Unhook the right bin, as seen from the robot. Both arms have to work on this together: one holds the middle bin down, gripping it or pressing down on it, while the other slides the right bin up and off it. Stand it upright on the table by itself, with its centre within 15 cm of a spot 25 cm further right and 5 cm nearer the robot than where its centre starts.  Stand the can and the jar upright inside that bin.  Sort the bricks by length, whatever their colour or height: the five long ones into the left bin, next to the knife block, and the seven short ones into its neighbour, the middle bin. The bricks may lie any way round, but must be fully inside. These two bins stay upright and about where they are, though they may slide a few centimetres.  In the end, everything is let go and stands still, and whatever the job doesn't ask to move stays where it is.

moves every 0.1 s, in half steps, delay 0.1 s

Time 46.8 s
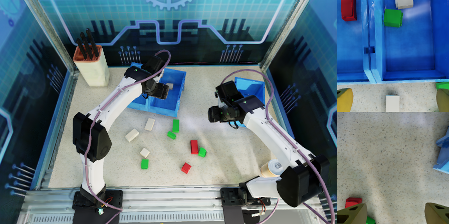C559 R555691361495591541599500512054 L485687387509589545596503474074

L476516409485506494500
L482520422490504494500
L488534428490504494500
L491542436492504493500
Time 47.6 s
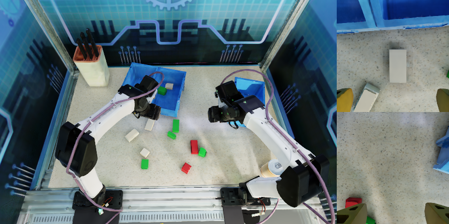C559 R555691361495591541599500512054 L477703369506595531596504472074

L502546484496502494500
L502542484496502494500
L502540484493502495500
L501538481493502495500
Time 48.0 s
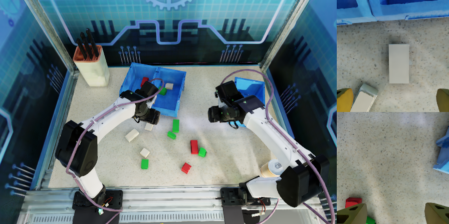C559 R555691361495591541599500512054 L476708368505595531596504472074

L502538479493502497500
L500540478491502496500
L500538478491502496500
L498538478490500498500
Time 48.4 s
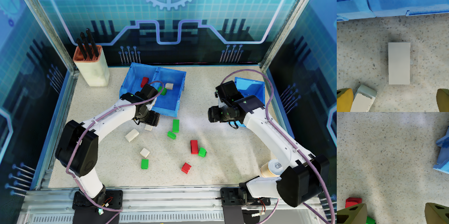C559 R555691361495591541599500512054 L476711367506595530596503472074

L499540476490502498500
L498538478490502498500
L497532480490500498500
L501526481493502497500
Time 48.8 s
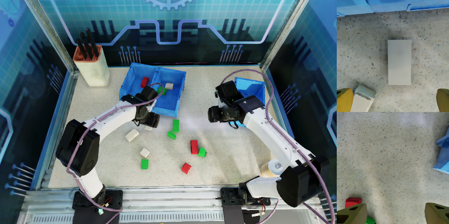C559 R555691361495591541599500512054 L476713366505596529596503472074

L501522481493502497500
L501522481493502497500
L499522480492502499500
L500516483493500497500
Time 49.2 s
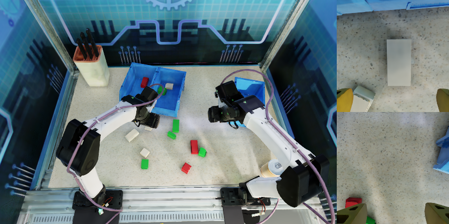C559 R555691361495591541599500512054 L476715365505596528596503471074

L502508490
L502504494
hold
hold
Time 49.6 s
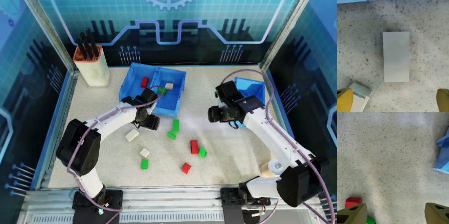C559 R555691361495591541599500512054 L476716364507596526596501471074

hold
hold
R516502483496500499500 L507526509
R529506466493500497500 L516552519504500500500
R545506453491496490500 L515572523504498501500
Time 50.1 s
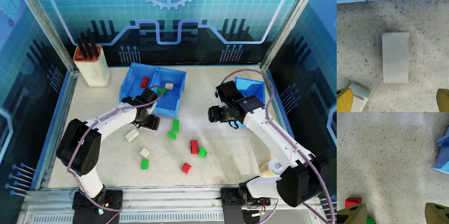C559 R556691361496591541599500510054 L477719365507596526596501472074

R554504440489492485500 L507576525
R556502434487486480500 L506556524504498500500
R559506433484482476500 L504542523504498500500
R558510430480480475500 L503530520
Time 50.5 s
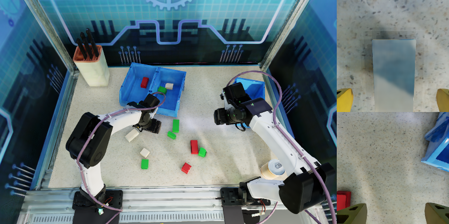C559 R563690357499592540599496514054 L478730366506597524596501472074

R560512429478478474500 L501528513
R559510429478478474500 L497518507
R559510429478476474500 L496514505499498502500
R557510428477476476500 L496514505499500502460
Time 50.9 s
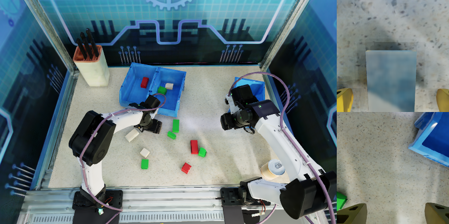C559 R570690351503594534597489523054 L478732367506597525596501473074

R557510428474476479500 L496514505499500502460
R553510426475476481500 L495514502499500502460
R547512424474474485500 L494512500499500504465
R546510423475472488516 L495506496497500503469
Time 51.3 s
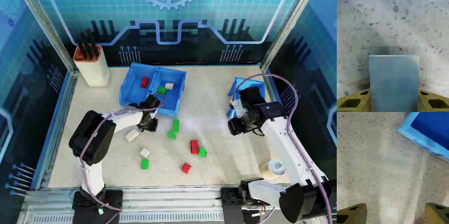C559 R577690346507595529593483532054 L478732368507596527596501473031

R543510425474472490517 L495498491497502503469
R541512424473472491518 L491472490495500502469
R539514425473470493509 L485448488494500504490
R537514424472470495513 L479420494495500502490
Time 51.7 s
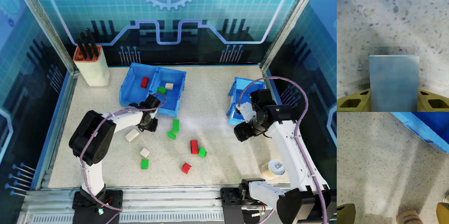C559 R585689341510597524589481541078 L478732368506596526596501473031

R535514423472468495509 L475396499498500499490
R530514424473468498515 L471376514507500494490
R528514423474468500510 L467366523512502492490
R528514425475468503505 L459374527514504493490
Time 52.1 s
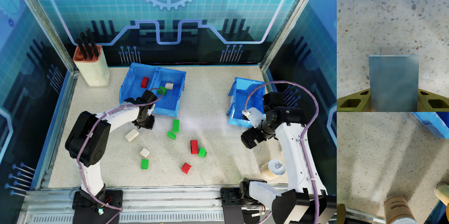C559 R593690335511598518584482550096 L473723369505597524597500477031

R525514426474468505500 L452386528513506494490
R523516427474466507500 L450398529513508494490
R519518430473466509500 L448400533513508494490
R518522432473466513500 L453416542512508496490
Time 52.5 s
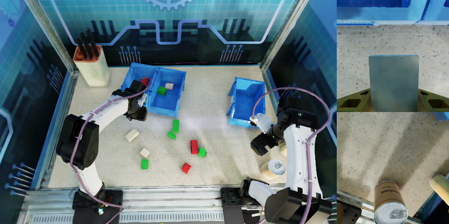C559 R601691330510599512579484559096 L464715375507596527598499479031

R519524436472466517500 L458428550510508497490
R520522439474464516500 L472436560510508497490
R520518444480464513500 L482448568509508499490
R518512445485464511500 L495460573508508501490
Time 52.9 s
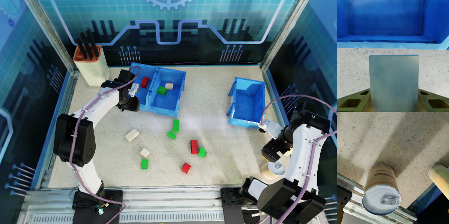C559 R610692324508599507573489567096 L457708386508594532598499480031

R515510446487464512500 L503464574510508502490
R510516448486466514500 L511462575513508501490
R504520452488470515500 L512464567513506501490
R495520459488474515500 L510466551510504502490
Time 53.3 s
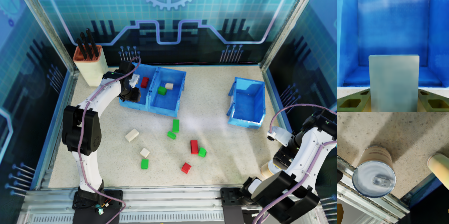C559 R617693318508600505566491575096 L459707398508593536598500479031

R485522466490478515500 L507464542508504501490
R478524474492484514500 L506460535508504501490
R477526478492488514500 L503458531508504501490
R478524480493490512500 L500460526507504503490
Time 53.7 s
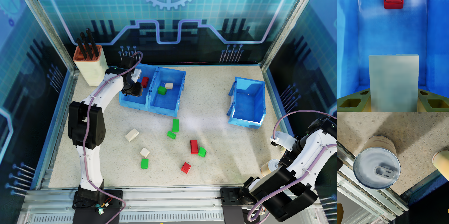C559 R618695315506600503561494579096 L461706405509592539598499479031

R479520483495492513500 L500464522506504502490
R479518483495494513500 L499466519506504502490
R479518483495496513500 L500466517506504502490
R479520483495496513500 L500466517506504502490
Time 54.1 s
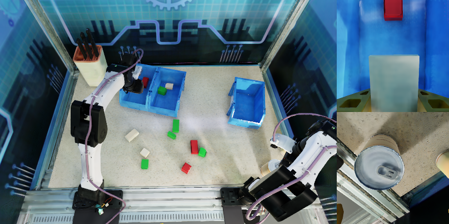C559 R619696314505600502560495580096 L461705408509591540598499479031

R476520484493496512500 L500464517506504502490
R475516486493496512500 L497466512506504502490
R475514488496496511500 L498468506
R475512488496496511500 L495470502
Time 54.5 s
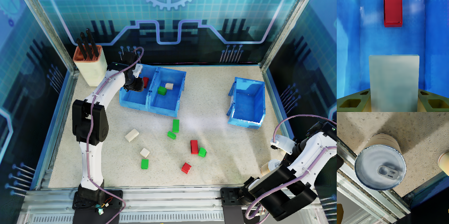C559 R619697314505600502560495580096 L462705410509591541598499479031

R475512488496496511500 L497470503
R475512488496496511500 L495470502
R477508489496496511500 L497470503
R482504491496498509500 L497472503
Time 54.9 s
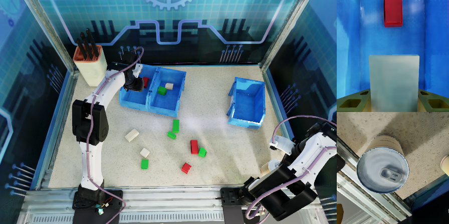C559 R618699314503600502559497581096 L462704410509591541598500478031

R485500490495500507500 L497480501
R487500490496500505500 L498488499
R488500491 L499492497
R493500495 L500492500
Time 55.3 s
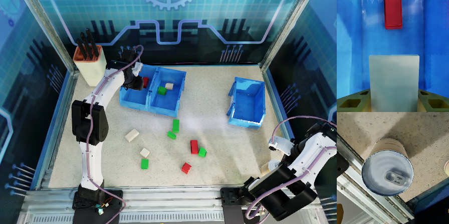C559 R617699313501600501559499581096 L461702410509591541597501477031

R495500496 L500492500
L500492500
L502492501
L499492502
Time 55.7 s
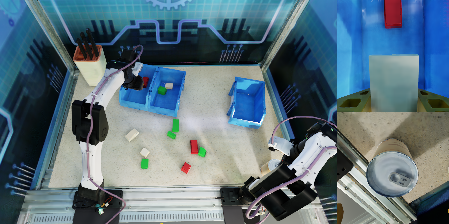C559 R616699312500600500559500581096 L461702410509591541597501477031

L500492500
L500492500
L500492500
L502492501
L500492500
L500492500
R510522508504500495500 L501512520500498500490
R515544517511500489500 L502530539497498501490
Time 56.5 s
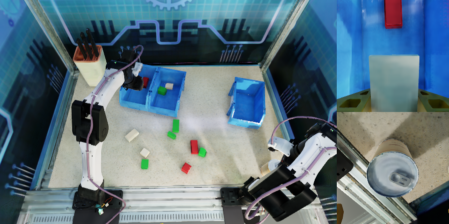C559 R615699312499600500559501581096 L461702410509591541597501477031

R517568517511500489500 L505554552502498501490
R523576522511500489500 L506596550502498501490
R523570522507500492500 L505632530495498502490
R522564522506500496500 L506640524495498502490
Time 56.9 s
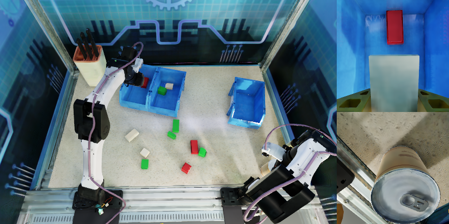C559 R613711310498600499559502581096 L462704416510588546597500477031

R520552519 L504638521495498502490
R517544516503500497500 L503634519
R516526515 L502624516495498502490
R516516515 L502616512495498502490
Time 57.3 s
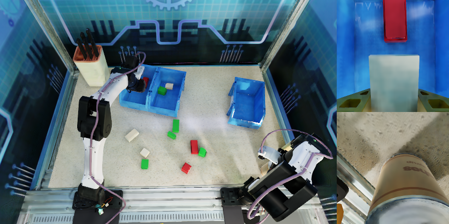C559 R613718310497600498558504581096 L463718417510589544597500477031

R516508515 L501604509492498503490
R514506514 L499598504492498503490
R514504514503500497460 L498586499492498503514
R514504514503500497460 L497576497492498503513
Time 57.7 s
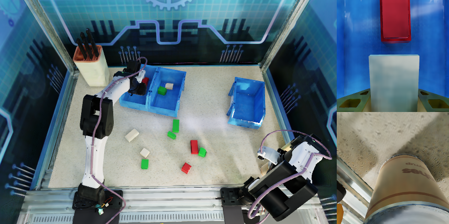C559 R613719310498600499559502581078 L463724419510589544597500477031

R513500510503500497460 L497572492490498504512
R512494507501500496460 L496572488488498504500
R512494509501500496460 L495542485488498504500
R512494509501500496460 L494510483488498504500
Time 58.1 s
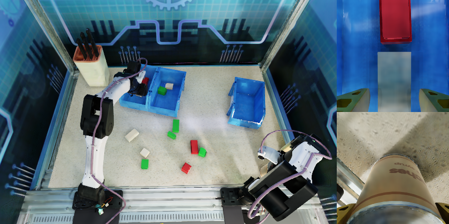C559 R613719310498600499559502581068 L463724419510589545597500477043

R512494509 L495500481488498504500
R512494509 L495476481490500504500
R512494509 L496454483492500503500
R507498505500500500490 L501434481492500503500
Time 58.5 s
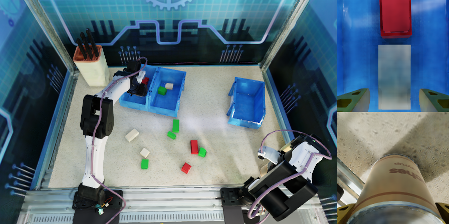C559 R614719311498600499559502581068 L462723417509591541597500477043

R501502503499500502490 L506418481
R491476505499498502490 L517410474497502503500
R480450507499496502490 L524414467497504503500
R473434519 L530422458497502503500
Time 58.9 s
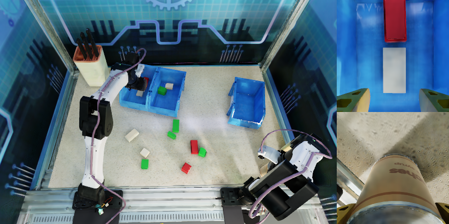C559 R613718312498600498557503582068 L463709417510590542597500477043

R467426528497500503490 L533426455499502504500
R455432532 L531446444496498505509
R446438528494506504490 L530460436496494505510
R438448525492508503490 L533472433496490505522
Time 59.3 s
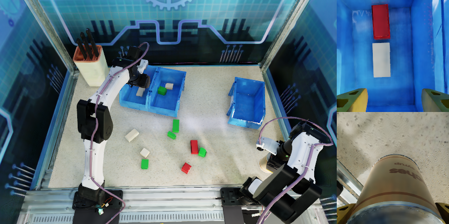C559 R609708320499600499553501585068 L469697411511589544597501474052

R435452523491510505490 L537486429496488505517
R440456528492512503490 L541496435497486503513
R446456532493512501490 L543502440499486502505
R451460541496512500490 L544504442502486501500
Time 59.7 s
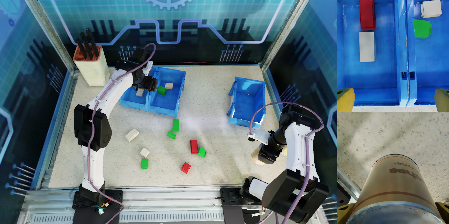C559 R599702327499600498551503586068 L476692401510589544597501475073

R454460546496512500490 L544504444504484501500
R461464549496512500490 L547504448504484500500
R464464552496512500490 L548504450506484500500
R471466555496510500490 L546508449506484500500
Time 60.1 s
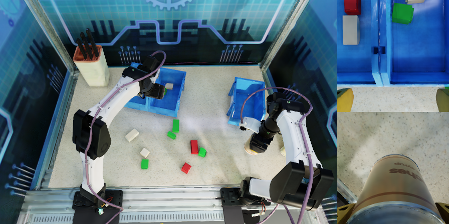C559 R592698337499600497552503586068 L484692390508589544598502478073

R476466559496508499490 L547512448506484500500
R484470561496506499490 L546514449507484499500
R490472563496506500490 L546516449507484499500
R499476562496504500490 L547518452509482499500
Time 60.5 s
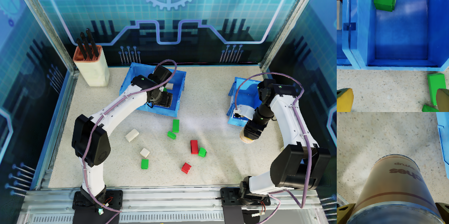C559 R589695349499600496553504585068 L492693380507589545598502480073

R503478564496502500490 L551520454510482497500
R513482563494502500490 L553526452512482496500
R522486565494504500490 L555530455512482496500
R528490560494506500490 L550530460513482494500
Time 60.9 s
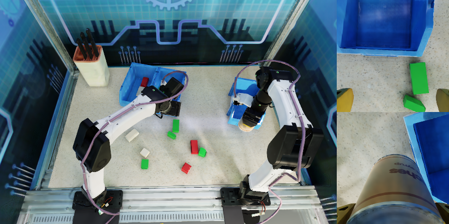C559 R590694363499600496553504585068 L502696370507588547599501483073

R530494559496502499490 L548538472511482494500
R534494561500502500490 L540552481511480494500
R535494559501500498490 L537558489509480495500
R528494539 L526554495507482499500
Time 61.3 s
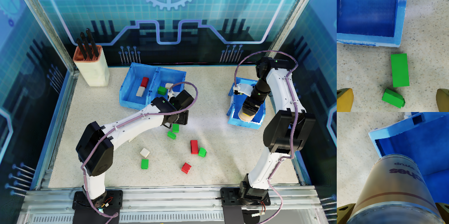C559 R594695376499600497555503584068 L509699365508586550599498487073

R523498529501498498490 L515564500504486501500
R522498522 L506580502501488507500
R523498524 L500592500497490512500
R522500526501498498490 L501588498497492512500
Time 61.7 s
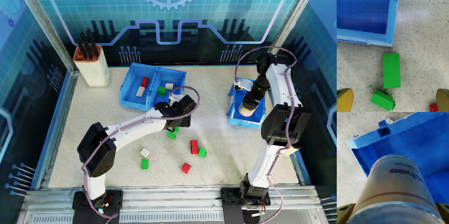C559 R596697383499600498554502584068 L511703364508585552600495491073

R521500517 L501578496498494510500
R519498512 L501568496500494511500
R519494512 L501564498500494511500
R520494510501498498490 L501566498500494511500
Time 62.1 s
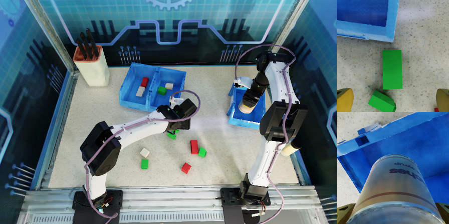C559 R597698387499600499554501584068 L511707364508585551600496492073

R519494507 L497568497497494512500
R519494507 L495570496497494512500
R517494505 L495564496497496512500
R516492498 L496558494500496511500
